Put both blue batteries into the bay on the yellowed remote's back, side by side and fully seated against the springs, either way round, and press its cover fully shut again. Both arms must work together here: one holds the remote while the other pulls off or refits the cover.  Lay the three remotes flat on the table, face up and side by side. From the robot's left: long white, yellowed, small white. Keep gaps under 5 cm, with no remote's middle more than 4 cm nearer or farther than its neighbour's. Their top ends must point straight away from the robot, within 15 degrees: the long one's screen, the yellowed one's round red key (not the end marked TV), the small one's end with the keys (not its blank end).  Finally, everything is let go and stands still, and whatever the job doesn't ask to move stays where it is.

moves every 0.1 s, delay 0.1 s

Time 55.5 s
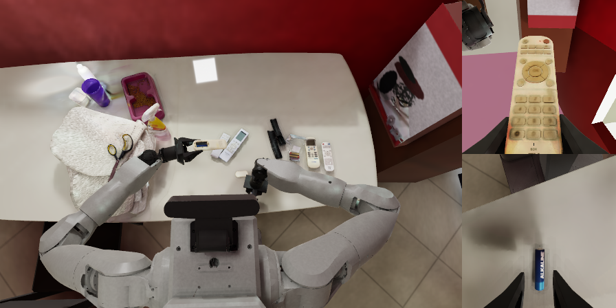C572 R531820306492594467403500524026e628736279 L475763346596478520480500598044e364752247

hold
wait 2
R499507494
R497514488
R498514488
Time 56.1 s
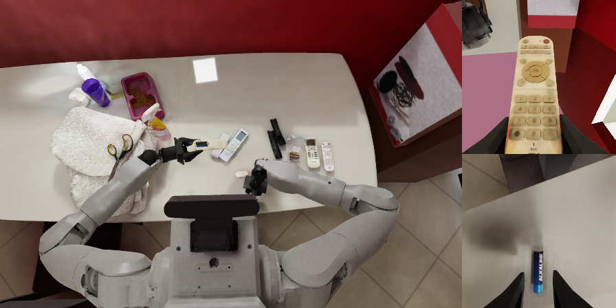C572 R531822305492594468403500523026e628737278 L475763346596478520480500598044e364752247

R499510493
R500505501
R500503503
R499503502
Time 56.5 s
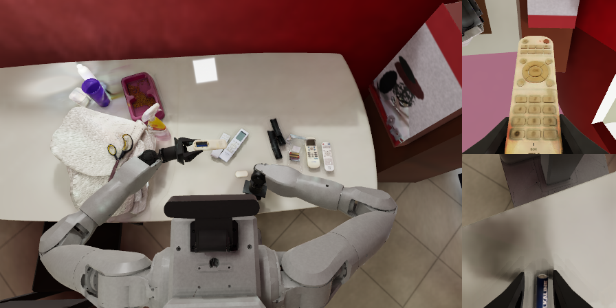C572 R531826302493594466403501523026e628739277 L475763346596478520480500598044e364752247

R499503502
R499502503500500500474
R499502504501501500474
R497502504501501501486
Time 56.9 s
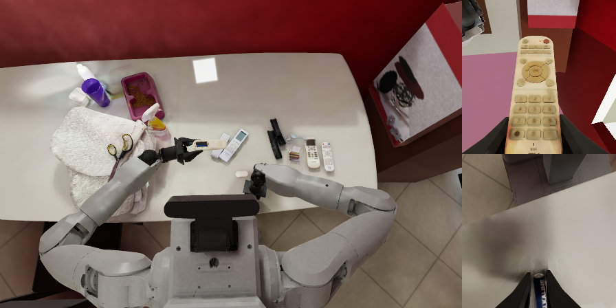C572 R531826302494594466403502522012e628739278 L475763346596478520480500598044e364752247

R497501503501501501492
R497501503501501501492
R497501503501501501492
R497490503
R497478503
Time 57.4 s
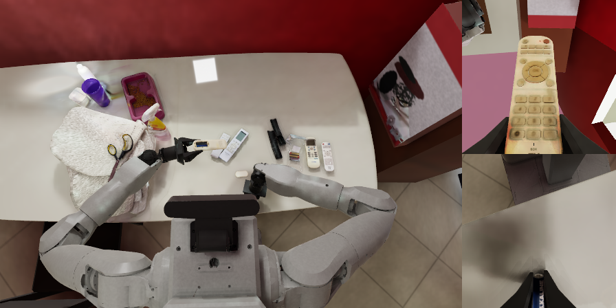C572 R531826302494594466403502523009e628738278 L475763346596478520480500598044e364752247

R489464509498507504492
R481452519496513506492
R479450527495516507492
R479452525495516507492
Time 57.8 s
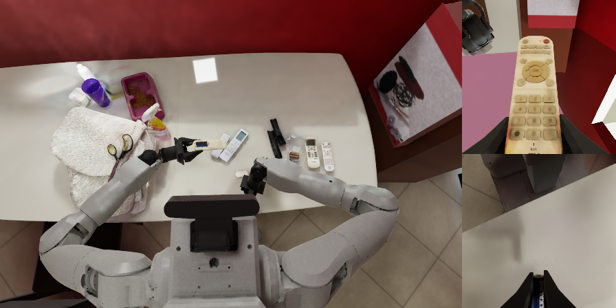C572 R523810307480590462407496538009e628736279 L475763346596478520480500598044e364752247

R479453520494516507492e499498504
R478453519494516507492e498500503
R477454519494516507492
R477456515493515507492
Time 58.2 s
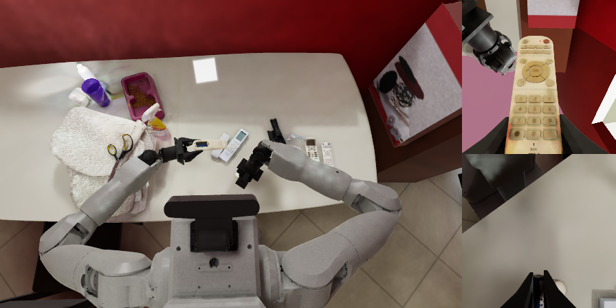C572 R515791316463584461420492559009e628734282 L475763346596478520480500598044e364752247

R475455518493515507492
R474453522494516508492
R472456525495516508492
R472461523494515507492
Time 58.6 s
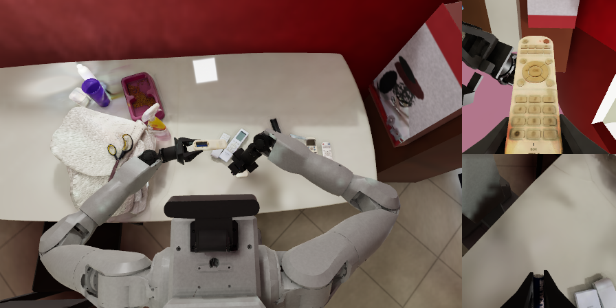C572 R504774323445575464436491577009e625735285 L475763346596478520480500598044e364752247

R468465525493515507492e482514512
R466468528493516508492e478518513
R467475526495514507492
R471484518494511505492
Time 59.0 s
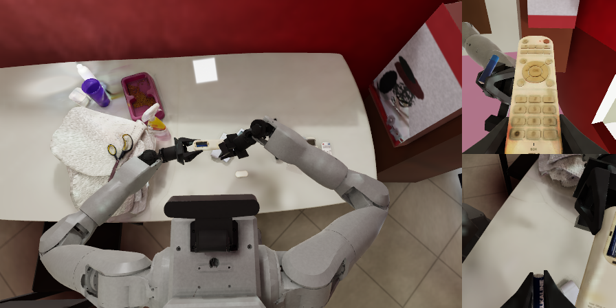C572 R492760334431567472456492589009e619739290 L475763346596478520480500598044e364752247

R473486518494510505492
R475485520496510505492
R478486518496508505492
R481489513496506504492
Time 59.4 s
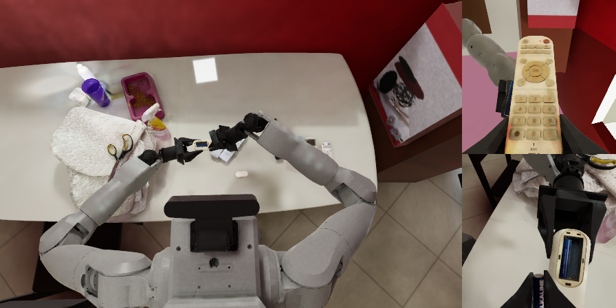C572 R483756340424561477467495594009e612743293 L475763346596478520480500598044e364752247

R485492511497506503492
R488492509498505502492
R493495504498502501492
R494499503498502501492
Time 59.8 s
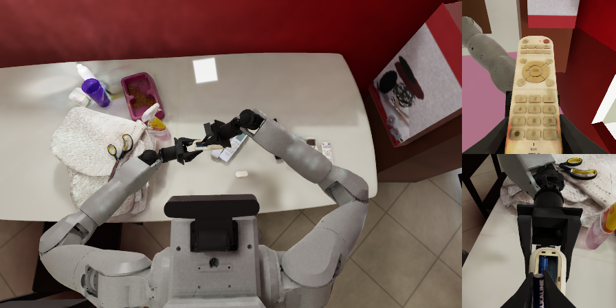C572 R477753344421557480474498597009e607746295 L475763346596478520480500598044e364752247

R494500504498502501492
R493501504499502501492
R493501504499502501492
R493501503499502501492
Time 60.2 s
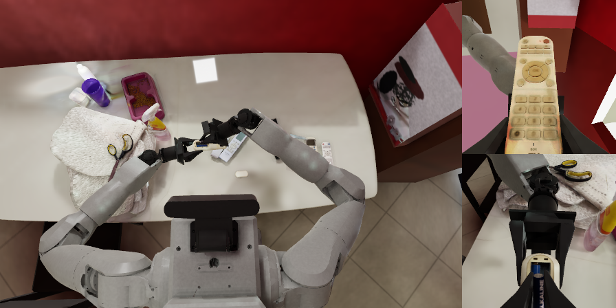C572 R474753346420556481476498597009e605747296 L475763346596478520480500598044e364752247

R493502503498502501492
R495500502
R498499501
hold
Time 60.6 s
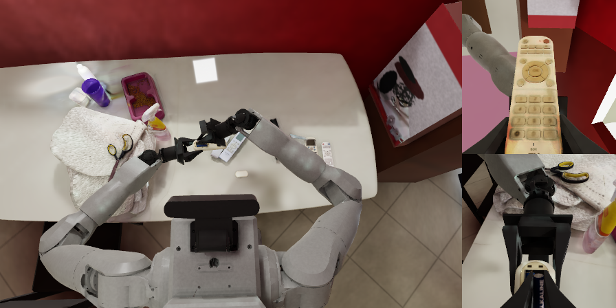C572 R472754347419555482478500598009e603749296 L475763346596478520480500598044e364752247

hold
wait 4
R497503500
R494505500500501500492
R493506500
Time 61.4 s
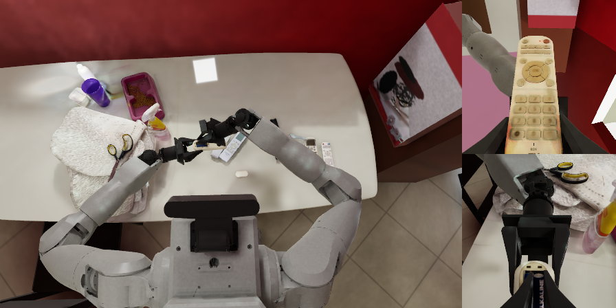C572 R472754347418555483479500598009e603749296 L475763346596478520480500598044e364752247

R494505498
R496507498
R497508499
R499509499
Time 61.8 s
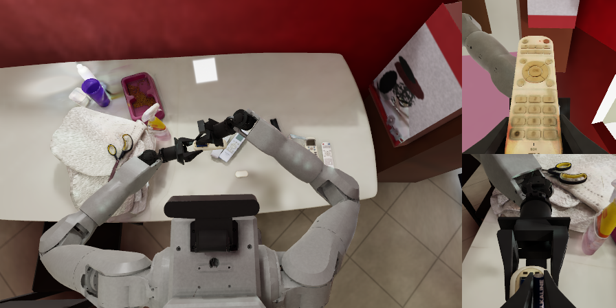C572 R470756347418555483480500598009e601750296 L475763346596478520480500598044e364752247

R500509499
R500506499
R500503499
hold
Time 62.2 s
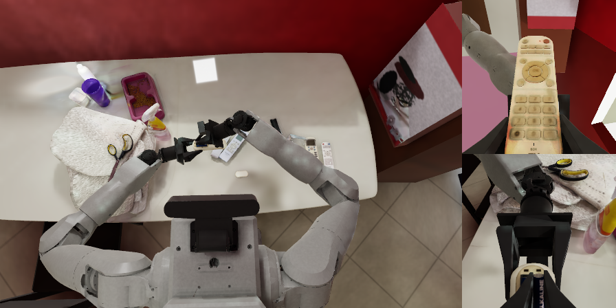C572 R470758347418555483480501598009e601751295 L475763346596479520479500598044e364752247

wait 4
R500501499500500500514
R500501500500500500510
R500500500500500500507
hold
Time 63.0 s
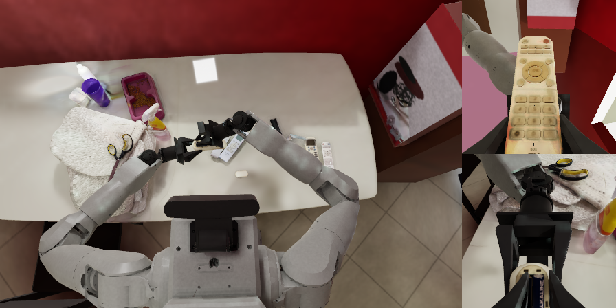C572 R470758347418555483480500598018e601751295 L475763346596479520479500598044e364752247

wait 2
R502495501
R504489501
R500486500
R496485498500500499500
R495488499
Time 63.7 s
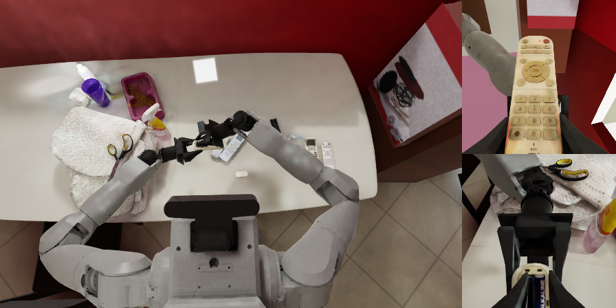C572 R470756347419556483481501598018e601750295 L475763346596479520479500598044e364752247

R497493500
R499497500
R500498499
R500498500
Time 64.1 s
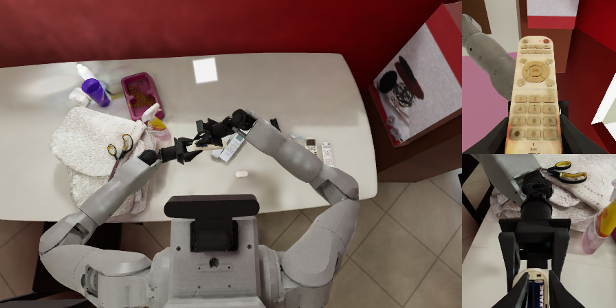C572 R470755347419556483480501598018e601750297 L475763346596479520479500598044e364752247

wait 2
R498498500500499500489
R496498499501498500489
R494504499
R493511499500500500505
R495514499
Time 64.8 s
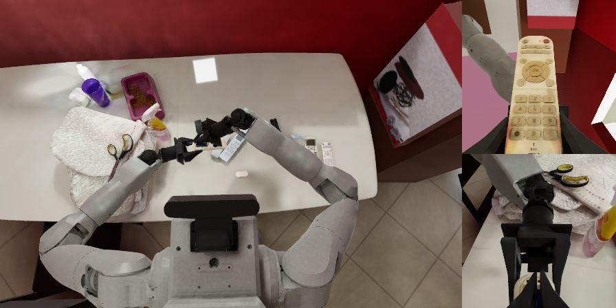C572 R468754346419556482478500598003e600749297 L475763346596479520479500598044e364752247

R498512500
R502510501
R505509502
R507509502
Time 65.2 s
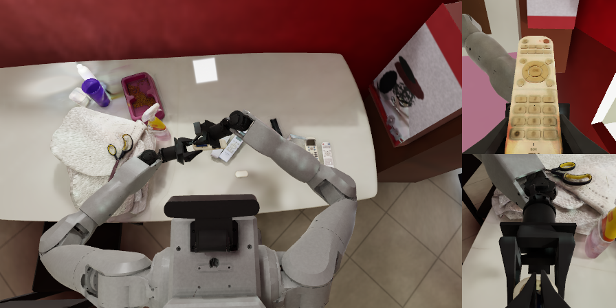C572 R467756345419555482478500598004e600750297 L475763346596479520479500598044e364752247

R508510502
R510511503
R511510503
R512511503 L500498501
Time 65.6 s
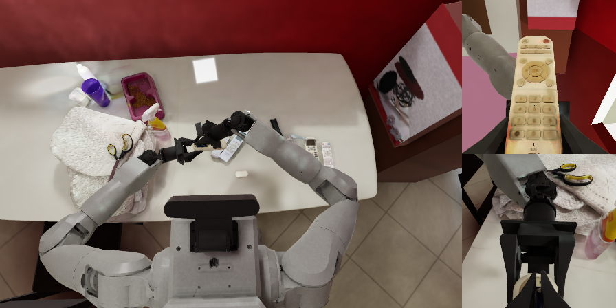C572 R469757345418554481477499597004e601750296 L475764346596479520480500598044e364752247

R512512503
R507512502
R502512500
R499512500
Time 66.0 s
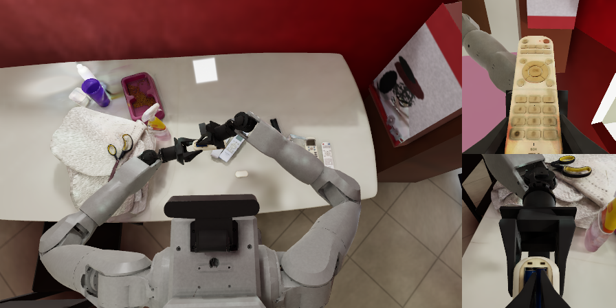C572 R471759346419555482479500598004e603750294 L475763346596479520479500598044e364752247

R499514500
R500513499
R500512499
R504502500
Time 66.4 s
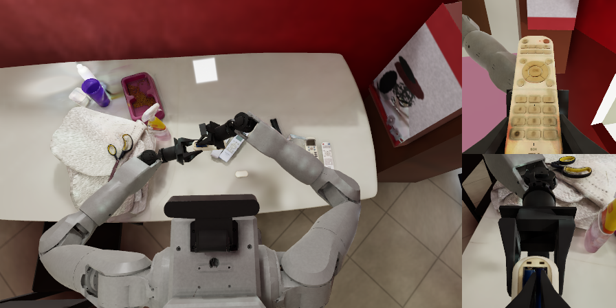C572 R471760346418555482478499598004e603751294 L475764346596479520479500598044e364752247

R509494501
R515490502502501501505
R521490504505502503505
R526494505507503505513 L499503500
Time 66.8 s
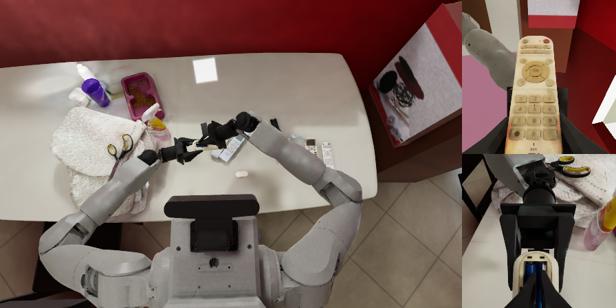C572 R474758347418555484479498598006e605750293 L475763346596478520480500598044e364752247

R525501502507503506511 L500504499
R522507499506503506506 L500504499
R513507497503502503500 L500503500
R510505497502501502510
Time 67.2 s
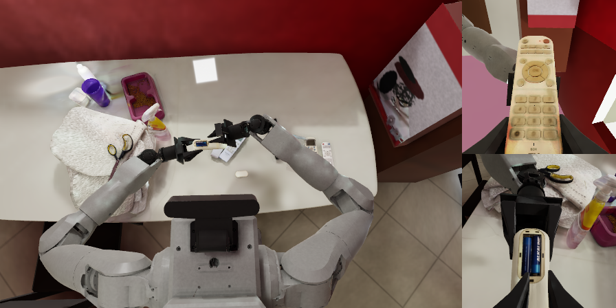C572 R483757349413549492484487598017e613749286 L475762346596478520480500598044e364752248

R510500500503501503510
R510499501504501504507
R511502501503502503500
R509505500502502502500
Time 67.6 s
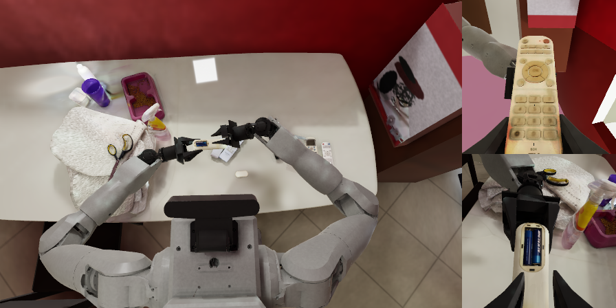C572 R486755350411545495486481597026e616749282 L475762346596478520480500598044e364752248

R508503498502501502500
R508501499503501503500
R507501501502501502500
R504502500
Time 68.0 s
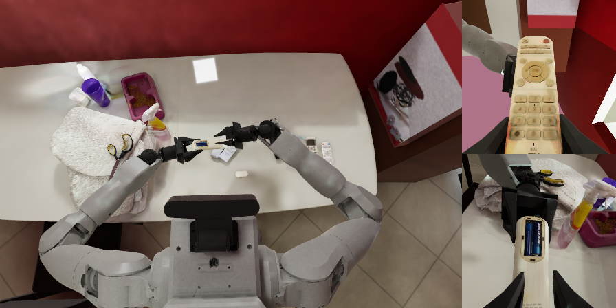C572 R489756350409542498488478597026e619748279 L475763346596478520480500598044e364752248

hold
hold
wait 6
R512505493500501495508
R525510485499501490508
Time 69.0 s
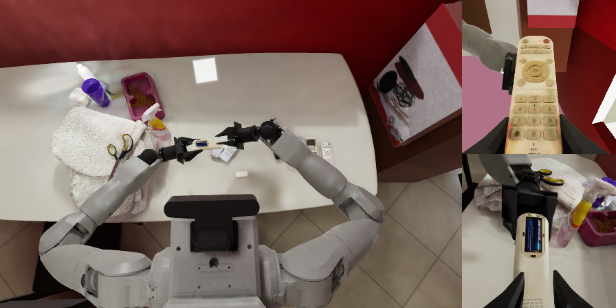C572 R490756349410543498488478597027e620747278 L475763346596478520480500598044e364752248

R535513482498501487505
R526510490499502491500
R522513489499502491508
R524518485498501489509
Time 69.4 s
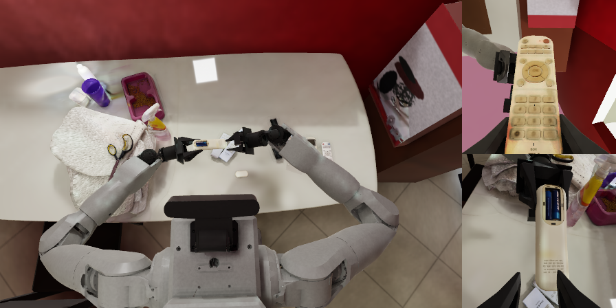C572 R501760345416554500487480597034e628741273 L475763346596478520480500598044e364752248

R528521482497501488506
R522514491498501492500
R517519494499502490500
R515528492498502487500
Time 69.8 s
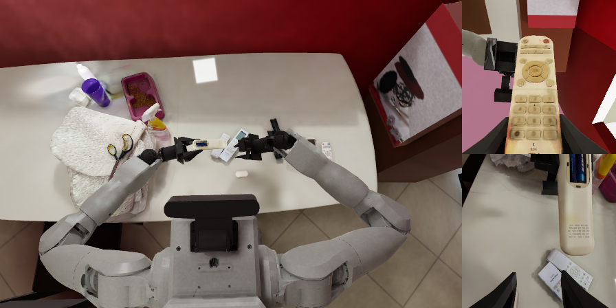C572 R510767340425566500487485598040e634736269 L475763346596478520480500598044e364752248

R513528490498501488500
R512527494498501489505e498504498
R511530498499502488505e495507501
R509532498498502488500
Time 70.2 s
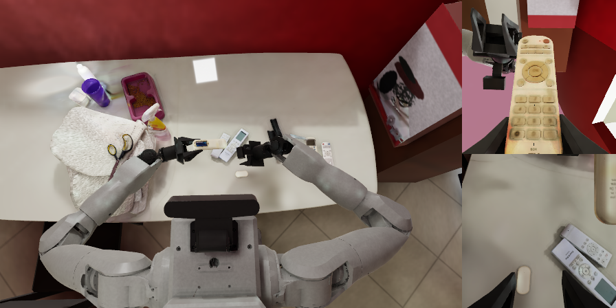C572 R515779337437578501486488598044e633737269 L475763346596478520480500598044e364752248

R505537494497501488500
R506536498498502488500
R506533502499502488500
R504520503499501492500
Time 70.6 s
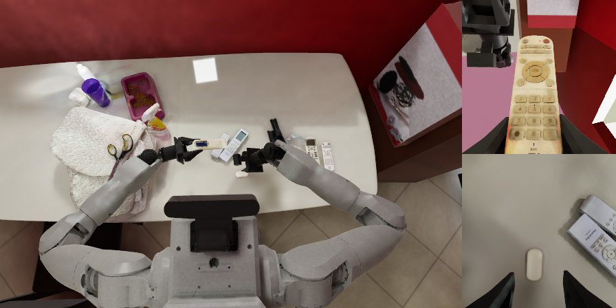C572 R518795333452588498487495599044e631739270 L475763346596478520480500598044e364752248

R503521503499501493505
R505529501499502490505
R507534501499502488500
R502523499498501493500
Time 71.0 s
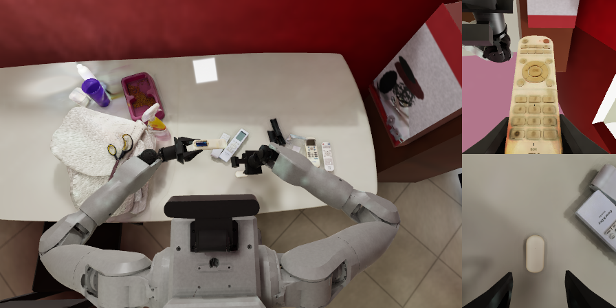C572 R520805333462592497488498599047e628742272 L475763346596478520480500598044e364752248

R501517503500501496500
R503515506501501496500
R503517504500501496500
R502515502e493509498
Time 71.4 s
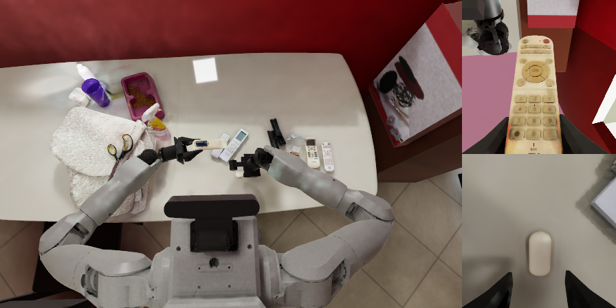C572 R520813333468595496488500599047e626744273 L475763346596478520480500598044e364752248

R500511502e494509497
R501510501500501498500
R501511498
R500509500
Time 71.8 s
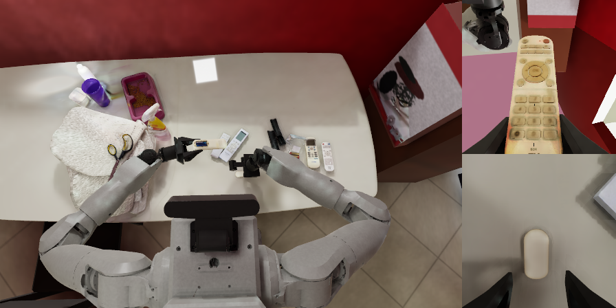C572 R521817333470595497488500599047e624747273 L475763346596478520480500598044e364752248

R501508501
R502509501500500498500
R502507501
R500503501
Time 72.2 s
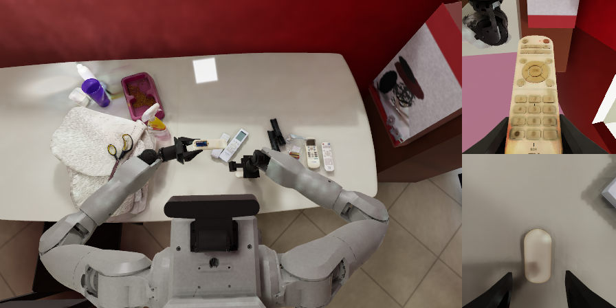C572 R521820333472596496489500599047e623747273 L475763346596478520480500598044e364752248

R500500502
R501500502
R501500502
R501500502
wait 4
R499506500
R499511500
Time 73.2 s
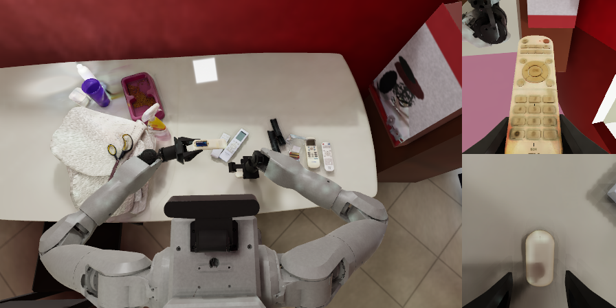C572 R521821333472596496489500599047e623748273 L475763346596478520480500598044e364752248

R499511501
R499509499
R499508498
R499506498
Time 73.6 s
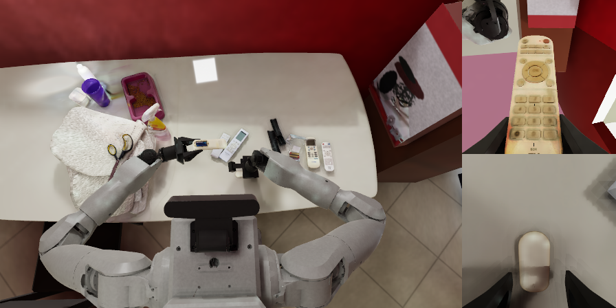C572 R521824334472596496489500599047e622749273 L475763346596478520480500598044e364752248

R500505499
R499504499
R500504498
R500504498
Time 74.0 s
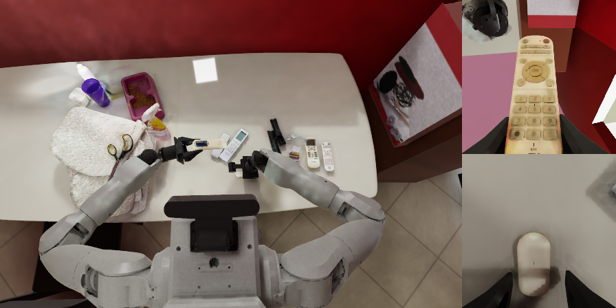C572 R521825334472596497489500599047e621750273 L475763346596478520480500598044e364752248

R500504498
R500504499
R499503499500499500460
R499502499500499500460
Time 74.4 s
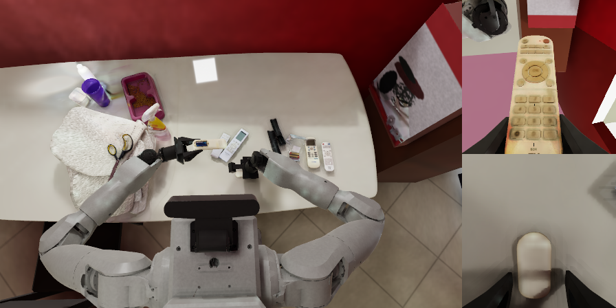C572 R521826334472596496489501599041e621750273 L475763346596478520480500598044e364752248

R500502500501500500466
R500502500501500500473
R500501501501500500473
R500501501501500500473
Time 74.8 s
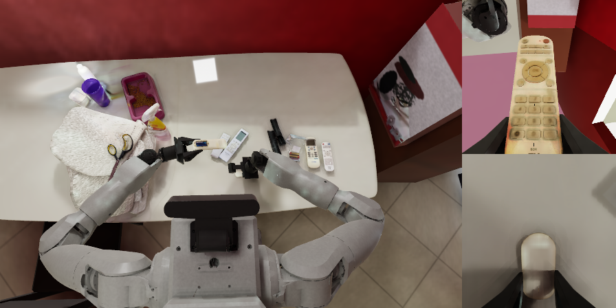C572 R521826333472596496488501599028e621750273 L475763346596478520480500598044e364752248

R500496501
R500490501
R501479500
R500471498e505494499
R501478500e504497499
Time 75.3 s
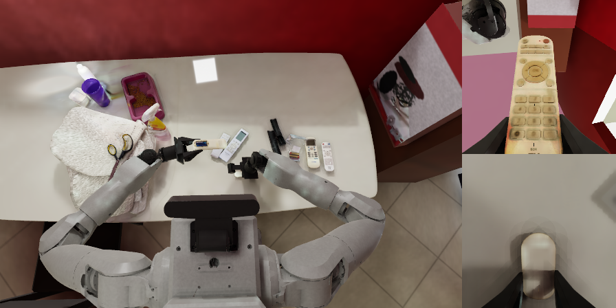C572 R520823332472596496488501599028e622749273 L475763346596478520480500598044e364752248

R501490502
R500499497
R501501496
R501499498
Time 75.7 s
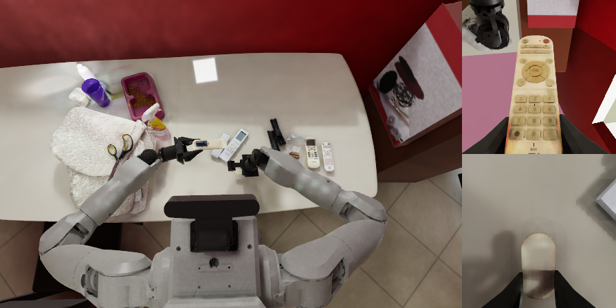C572 R520818334471596497488499599028e622748273 L475763346596478520480500598044e364752248

R501499498
hold
hold
hold
hold
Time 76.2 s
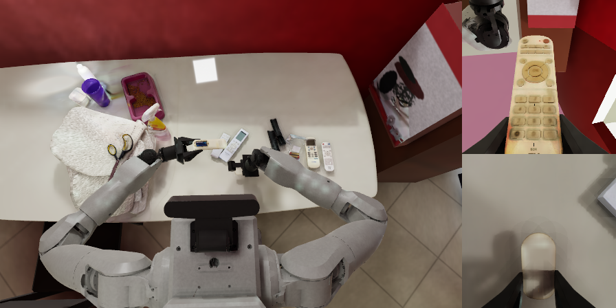C572 R520818334472596497488500599028e623748273 L475763346596478520480500598044e364752248

hold
R492479500499500502490
R485457500499499505490
R479443502500498507490
R480440508502499506490
R481443506501499506490
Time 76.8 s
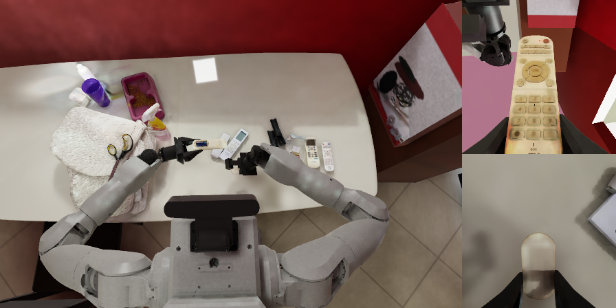C572 R514800333466594494487502599028e623746276 L475763346596478520480500598044e364752248

R479444502500498506490
R479445502500498506490e493498514
R479445505501499507490e491499515
R475451505501499507490
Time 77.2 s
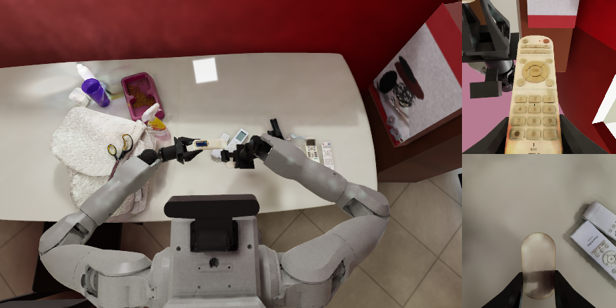C572 R507779334458590493486502599028e621744282 L475763346596478520480500598044e364752248

R475456505500498506490
R469458513500498506490
R463457521501498507490
R464468524501499506490
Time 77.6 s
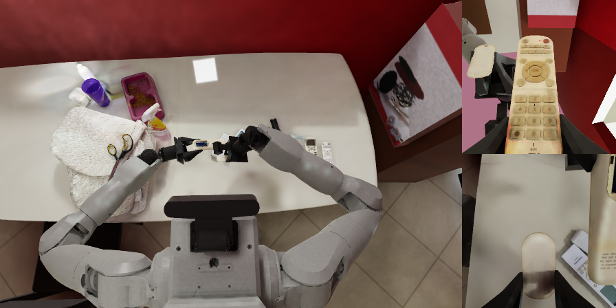C572 R496763336451587490483502599028e615744289 L475763346596478520480500598044e364752248

R470480522501499505490
R477488517500499503490
R482492513500499503490
R486494510
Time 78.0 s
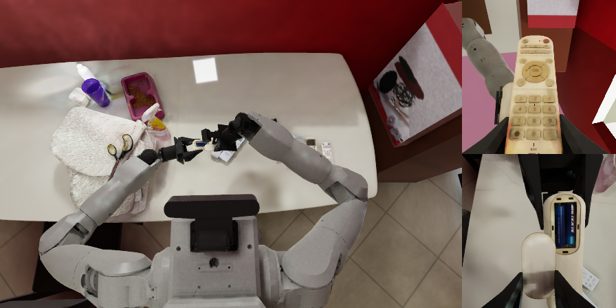C572 R487758343447584489483502599028e606745298 L475763346596478520480500598044e364752248

R488496508
R488497507500499502490
R489499506
R491500505
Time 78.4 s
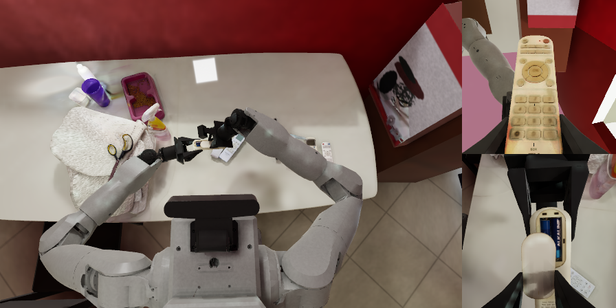C572 R483757345446583489483502599028e602746300 L475763346596478520480500598044e364752248

R491500505
R491500505
R491499505
R494498504501500501490
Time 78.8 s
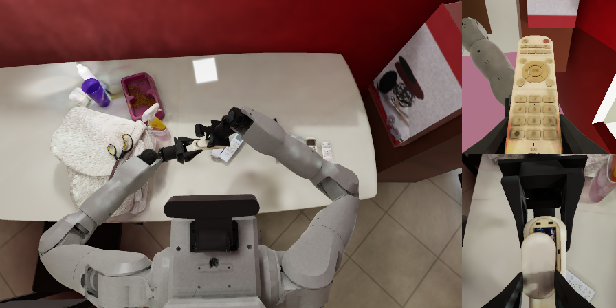C572 R481758346445583488483503598028e600746301 L475763346596478520480500598044e364752248

R497498503
R499499502
R499499502
R499499502
R499499502
R499499501
hold
R495503502501499501490
R492507503500498502490
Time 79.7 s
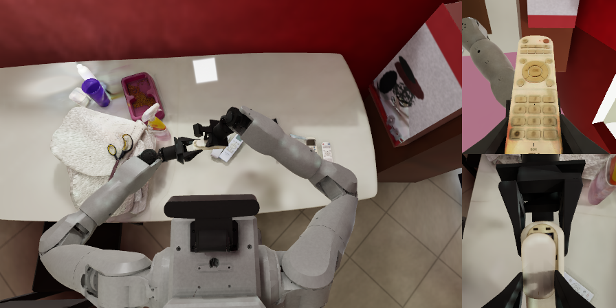C572 R479758347445582488482502598028e598747301 L475763346596478520480500598044e364752248

R493508502
R495509500
R497508498
R498509498
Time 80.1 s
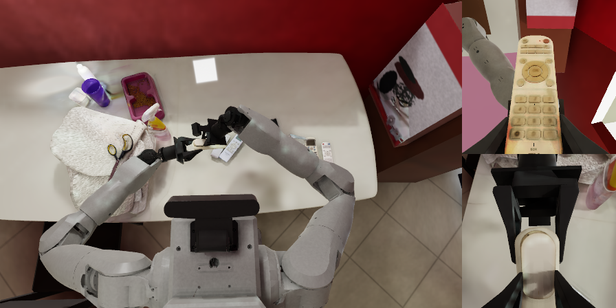C572 R477760348443582488481501598028e597748301 L475763347596479521479500598044e364752248

R498507499500500500514
R499505500500501499510 L501499499
R499504500500500499509 L500499499
R500502499
